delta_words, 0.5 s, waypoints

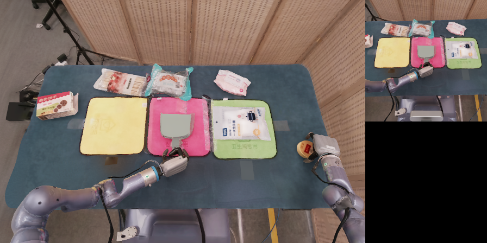R 560 813 187, -37 92 12, 29 -1 96, 97, tips -44 66 134, -52 152 134, -59 80 103, -62 71 73, -74 69 56. L -22 810 178, 0 74 68, 100 -1 0, 61, tips 3 76 135, 17 129 151, 30 78 108, 41 74 87, 54 72 71. Camera 829, 1 93 36, 100 -1 0

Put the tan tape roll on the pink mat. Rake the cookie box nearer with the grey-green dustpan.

R down 2 away 1 ccw 1 close 67t502510496i499490501 L left 1 down 2 near 2 tipaway 0 close 61t498510490i501486497
